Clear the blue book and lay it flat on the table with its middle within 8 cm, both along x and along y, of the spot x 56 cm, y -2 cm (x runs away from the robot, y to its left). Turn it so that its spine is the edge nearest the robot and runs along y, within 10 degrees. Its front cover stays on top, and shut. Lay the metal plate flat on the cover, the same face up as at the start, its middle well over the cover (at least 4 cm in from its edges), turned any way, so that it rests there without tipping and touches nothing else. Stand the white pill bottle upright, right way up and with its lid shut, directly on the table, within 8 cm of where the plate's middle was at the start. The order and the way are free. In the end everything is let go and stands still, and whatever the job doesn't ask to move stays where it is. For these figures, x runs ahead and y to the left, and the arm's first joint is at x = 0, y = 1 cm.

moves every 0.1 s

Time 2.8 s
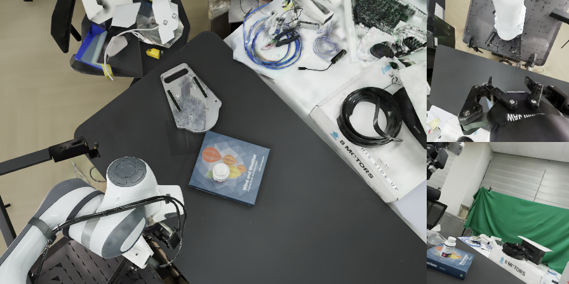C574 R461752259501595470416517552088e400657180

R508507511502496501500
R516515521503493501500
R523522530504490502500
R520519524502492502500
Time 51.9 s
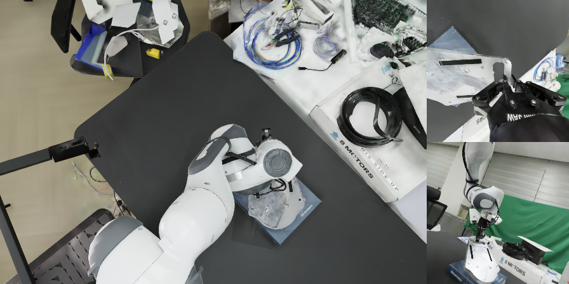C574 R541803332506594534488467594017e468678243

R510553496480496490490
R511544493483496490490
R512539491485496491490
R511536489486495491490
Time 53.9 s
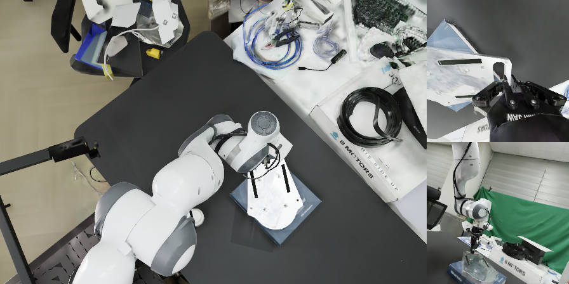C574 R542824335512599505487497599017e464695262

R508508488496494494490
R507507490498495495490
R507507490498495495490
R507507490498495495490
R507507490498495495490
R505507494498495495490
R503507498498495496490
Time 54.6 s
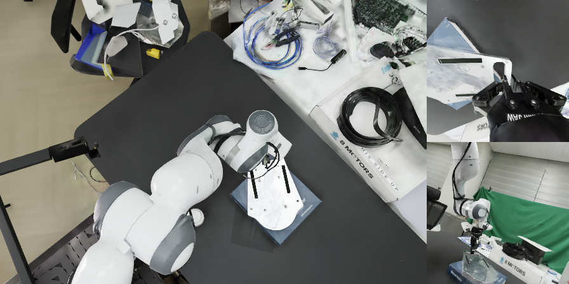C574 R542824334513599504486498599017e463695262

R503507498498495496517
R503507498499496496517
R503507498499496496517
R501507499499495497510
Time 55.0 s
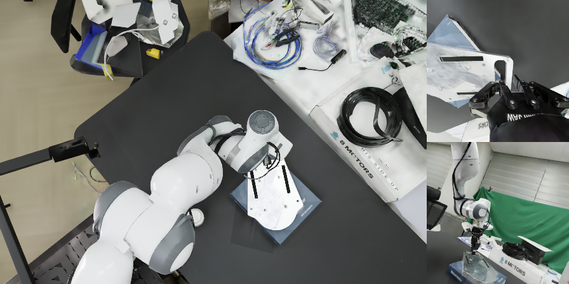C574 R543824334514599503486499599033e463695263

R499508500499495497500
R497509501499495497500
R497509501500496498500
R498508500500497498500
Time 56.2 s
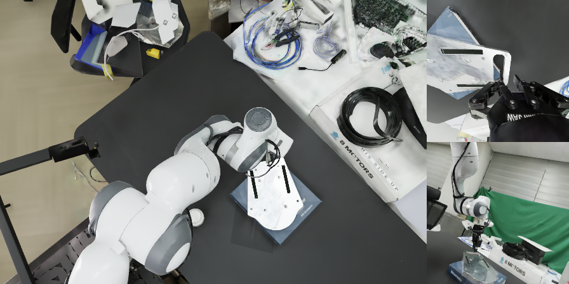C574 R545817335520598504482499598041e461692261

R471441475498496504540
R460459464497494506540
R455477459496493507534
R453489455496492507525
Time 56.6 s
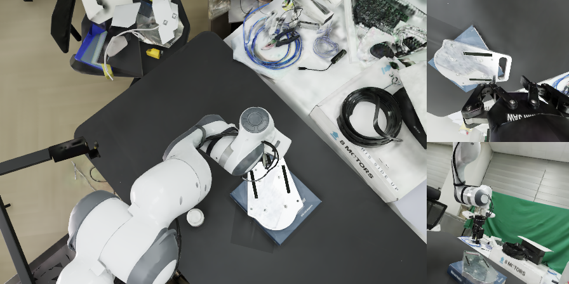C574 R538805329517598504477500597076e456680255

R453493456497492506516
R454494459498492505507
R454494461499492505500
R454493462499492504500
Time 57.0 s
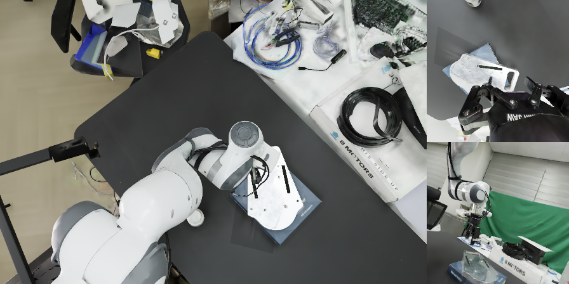C574 R527805317512599502470502595088e452672249

R456493464500492504500
R456492464500492504500
R455492464500491504500
R457492465500491504500
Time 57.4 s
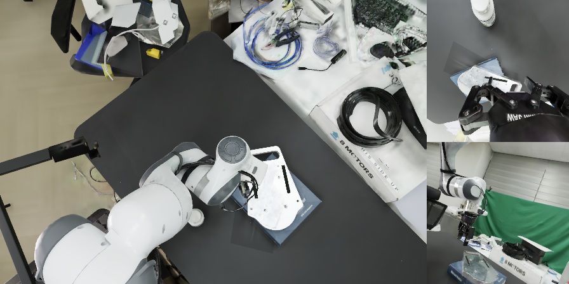C574 R516806307509600501463503593088e449666242

R456492465500491504500
R456492464500492504500
R458492465501492504500
R458491465501492503500
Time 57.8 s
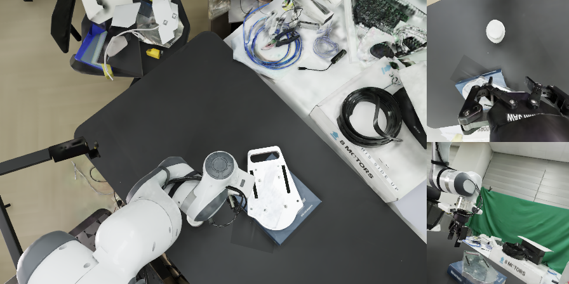C574 R506806297505600500456502590088e445661235

R459491466501492503500
R460491468501492503500
R469492477501494503500
R473492480501495502500
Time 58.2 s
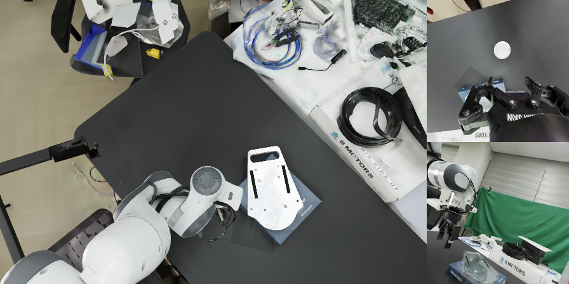C574 R496805288502600500451502587088e442657228

R478492484501495502500
R479493485501495501500
R482494487501496501500
R484494490501496501500
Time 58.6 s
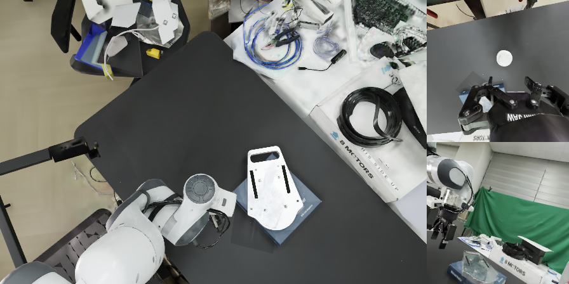C574 R491805284501600499447501585088e440655224

R486494492501497501500
R488494493501497501500
R489494494
R489494494
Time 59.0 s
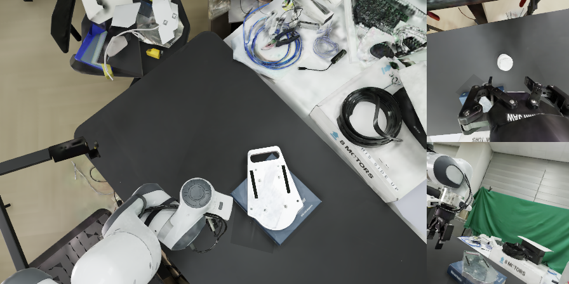C574 R489805281500600499446501584088e439654221

R490494495501498501500
R492494497
R494494499
R495495500
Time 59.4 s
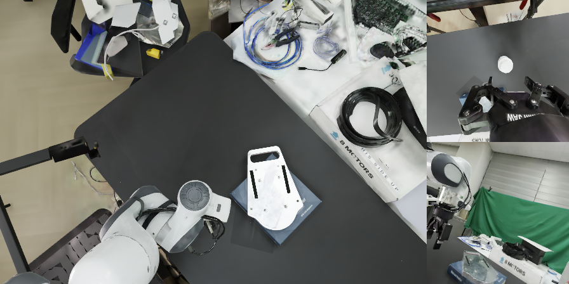C574 R487805280500600499445501584088e438654220

R496495501
R496496501
R497497500
R498498500
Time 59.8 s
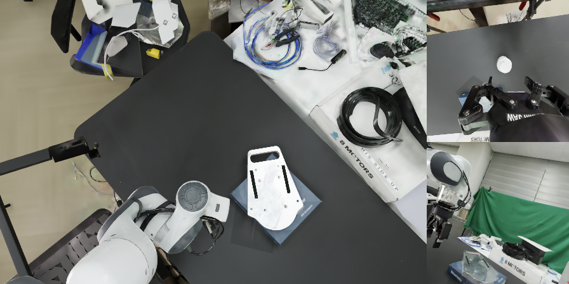C574 R487804280500600500444500583088e438654219

hold
hold
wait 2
R496512495
R492523490
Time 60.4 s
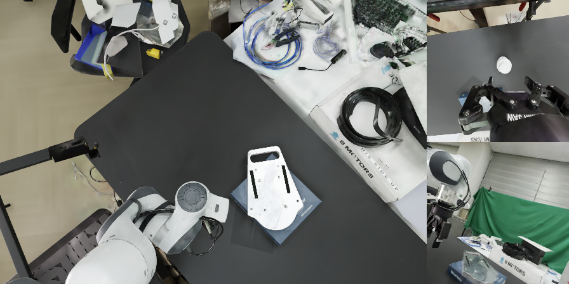C574 R486804279499600500444500583088e438654219

R491533489
R493540491
R498533496
R502532499
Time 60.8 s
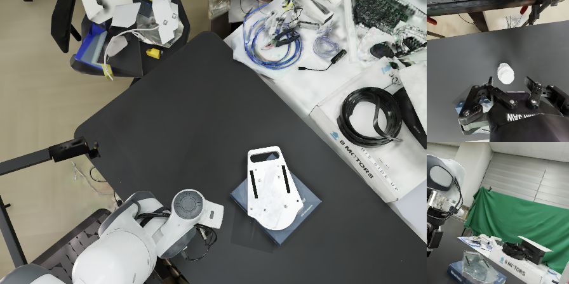C574 R482813276498600500444499583088e439655224

R506530502
R507529503
R508523503
R509521504
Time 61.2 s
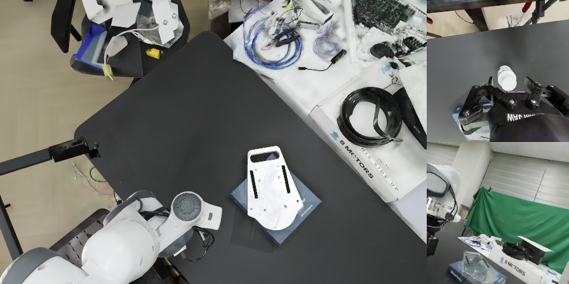C574 R481819276498600499444499583088e442658230

R510518505
R510517505
R509517504
R509517504
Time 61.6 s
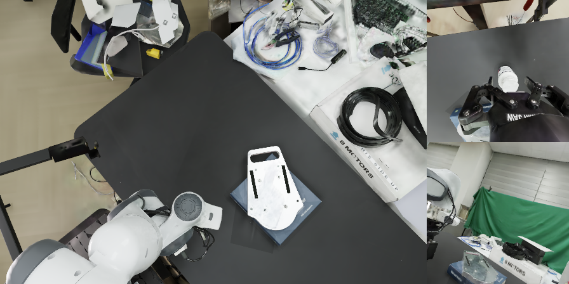C574 R481822276498600499444499583088e444660233

R508517504
R508517504
R508514504
R508511504
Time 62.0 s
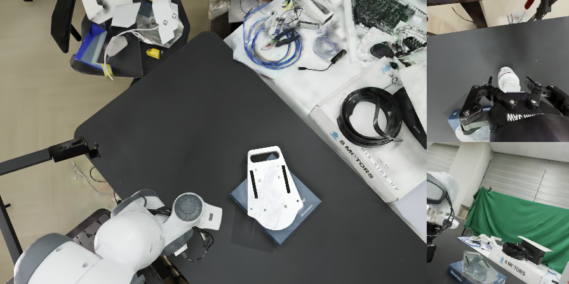C574 R481825276498600499444500583088e446662236

R508508505501500498460
R508506505501500498460
R506506504500500499460
R504505502500500499460
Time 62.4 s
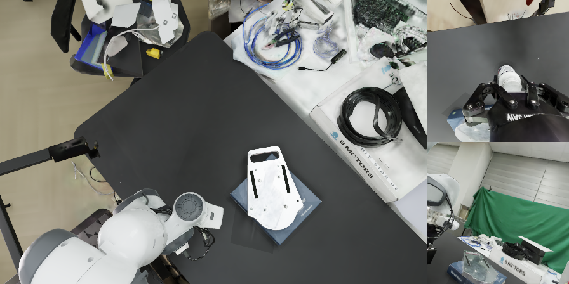C574 R483826277499600500444500583062e447663238

R503503501500500499460
R501501500500500500460
R500501499500500500460
R500501499500500500460
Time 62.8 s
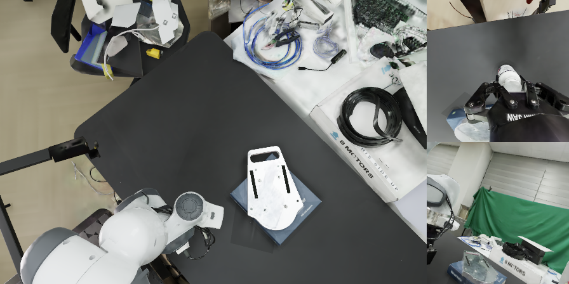C574 R483826277500600500444500583057e447663238

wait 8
R500480506
R500460512
R498458526500497500490
R492460538500495501490
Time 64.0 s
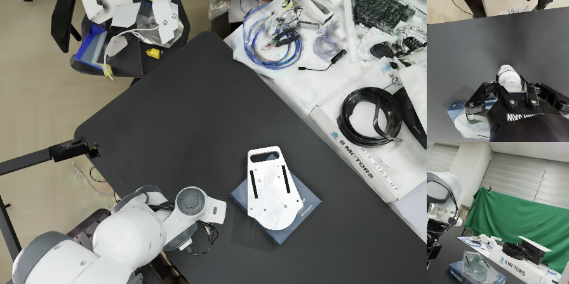C574 R485821282501600501442500581057e444661236

R488468543499494502490
R488479544498494501490
R491487544497495501490
R493492544497495501490
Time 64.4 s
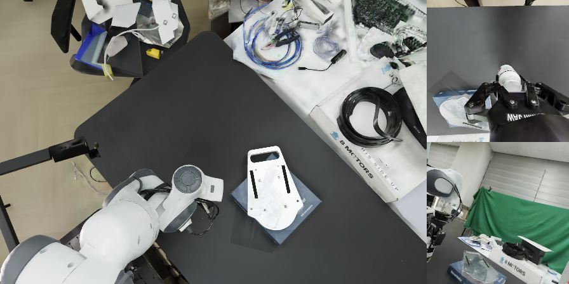C574 R483815296500600503436498577057e441661236

R494496545497495501490
R495498547497494501490
R495498547496494500490
R495498548496494500490
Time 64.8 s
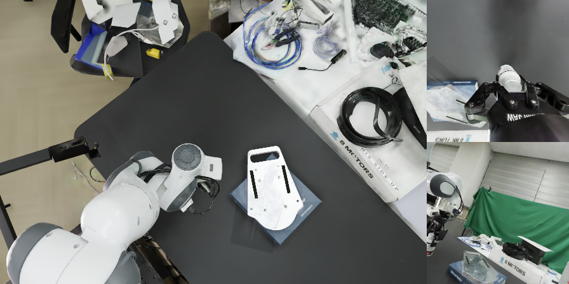C574 R482815310500600503431498572057e442664243

R496497548496494500490
R496497549496494500490
R497496548496494500490
R498496548496493499490
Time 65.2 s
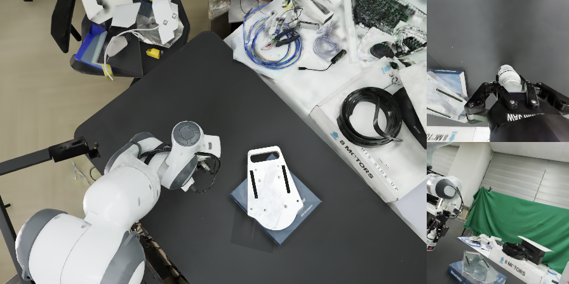C574 R481816325499600503426497567057e442669250

R498495548496493499490
R498495549496493499490
R498495549497493499490
R499495549497493499490
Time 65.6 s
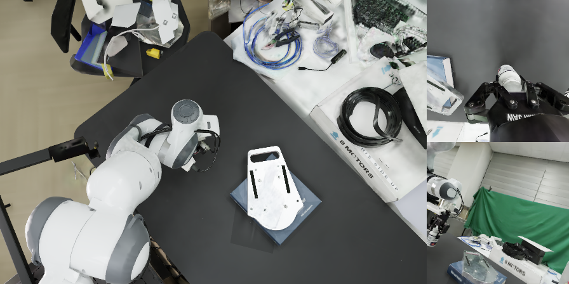C574 R480816340498600503422497562057e443675256

R500495549496492498490
R500494549496492498490
R500493550496491498490
R500493550496491498490
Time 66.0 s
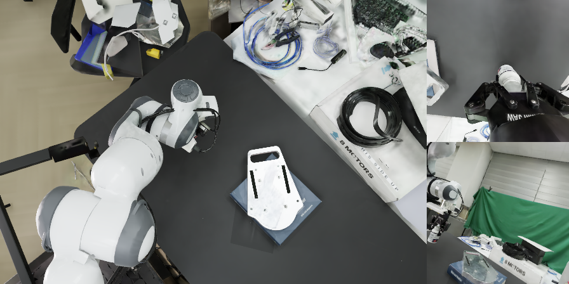C574 R479816354498600503417497556057e444683263

R501493550496491498490
R502493551496492498490
R502496551497492497490
R502499550497492497490
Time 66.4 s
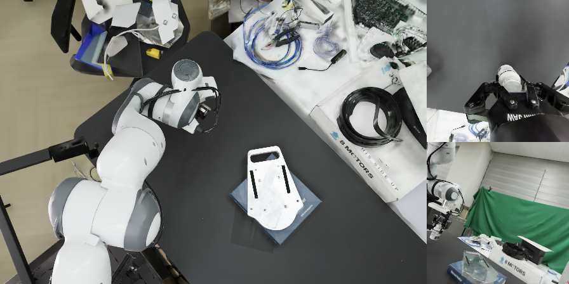C574 R478817369497600503413496550057e445693269

R502500546497492497490
R502499534496493497490
R503504523496496496490
R504506514497497496490
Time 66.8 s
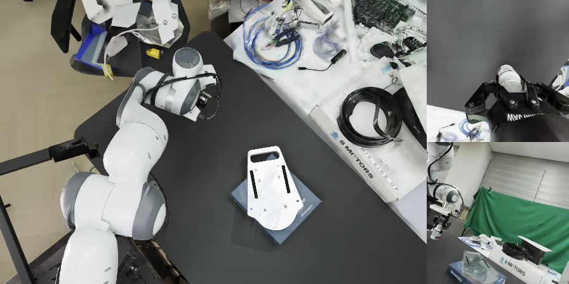C574 R478820378496600502411496546057e446703274

R503507508497498496490
R503506505497498496490
R502502505497499496490
R502498505497499496490
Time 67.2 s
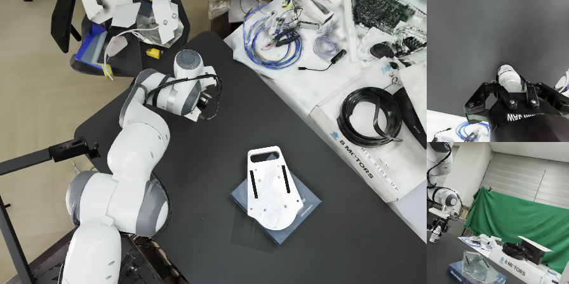C574 R478826379496600502411496545057e446708276

R502496504497499496490
R502497502497499496490
R501500501497499496490
R501502500497499496490
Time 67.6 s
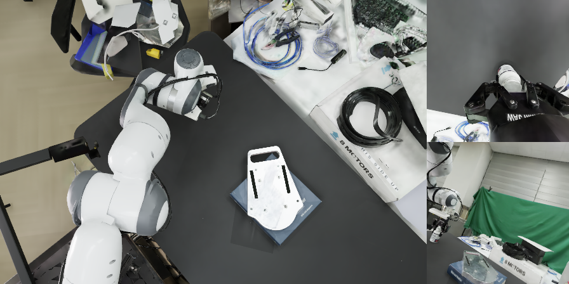C574 R478826380496600502411496545057e446709276

R501502499497499496490
R501502499497499496490
R501502499497499496490
R501502499497499496490
R501502499497499496490
R501502499497499496490
R501502499497499496490
R501502499497499496490
R501502499497499496532
R501502499497499496532
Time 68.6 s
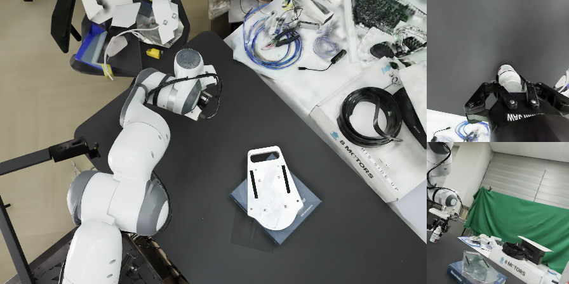C574 R478826380496600502411496545061e446710276

R501502499497499496532
R501500500497499496524
R501494502498500497515
R501491501498501497506
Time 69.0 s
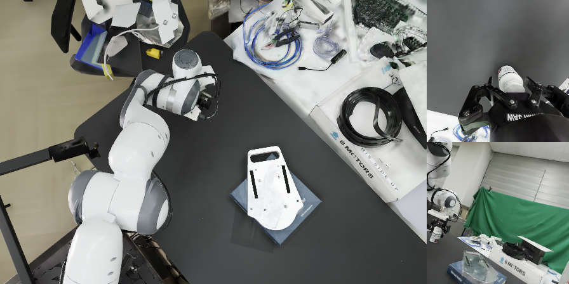C574 R478829381498600501410498543088e446712277

R502491499
R502494497
R501497497
R500498496
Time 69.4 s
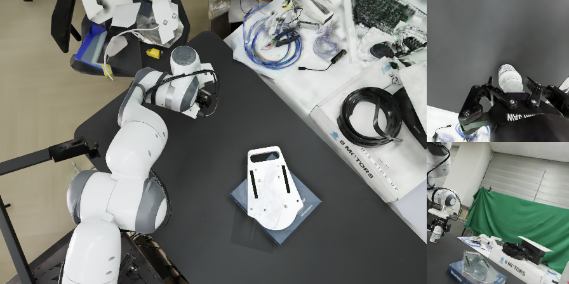C574 R479827381500600500410500544088e445712277

R500499497
R499499498
R499499498
R499482498
R499465498
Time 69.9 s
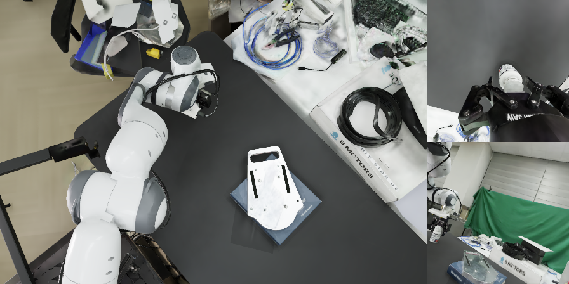C574 R479826381500600499410501545088e445711277

R499451498
R498442496
R498441494
R497443493
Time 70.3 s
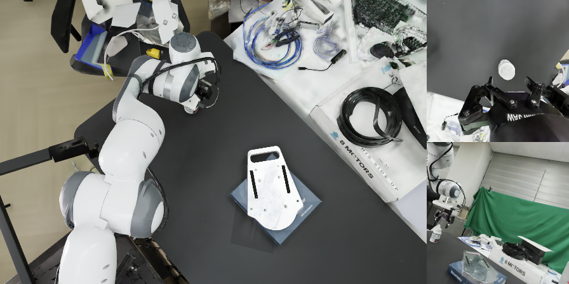C574 R479809382500600500411500545088e444703274

R497463492
R497481493
R497497493
R498505494
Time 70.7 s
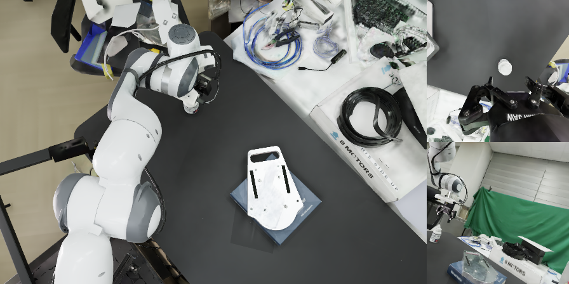C574 R479801381500600499411500545088e444698272

R499506495
R499504497
hold
hold
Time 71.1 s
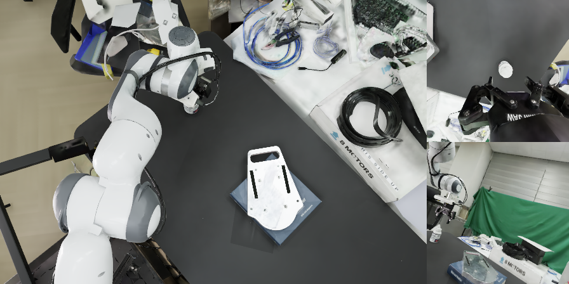C574 R478802380500600498411501545088e444698272

R500498502
R501498502
R501499502
hold
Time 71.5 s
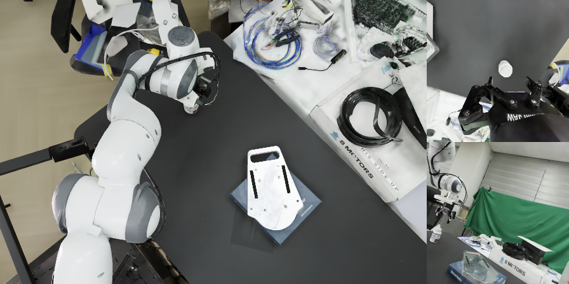C574 R478801380500600499411501545088e443697272

hold
hold
hold
hold
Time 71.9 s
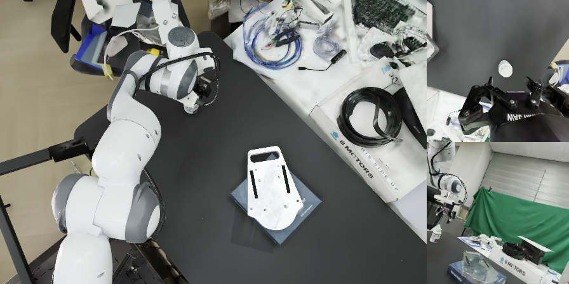C574 R479802380500600499411501545088e443697272

hold
hold
hold
hold
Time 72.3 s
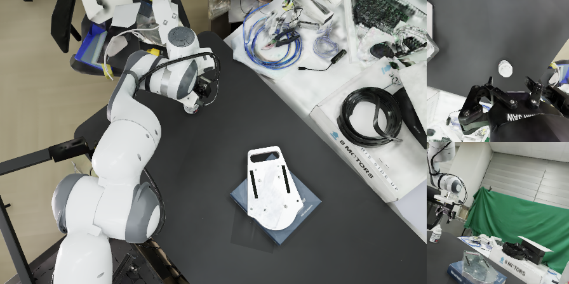C574 R479802380500600499411501545088e443697272

hold
hold
hold
hold
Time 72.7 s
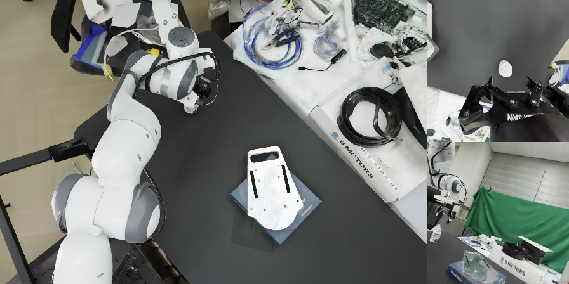C574 R479802380500600499411501545088e443697272

hold
hold
hold
hold
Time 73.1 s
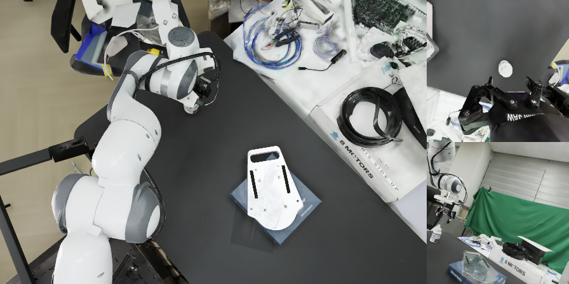C574 R479802380500600499411501545088e443697272

done
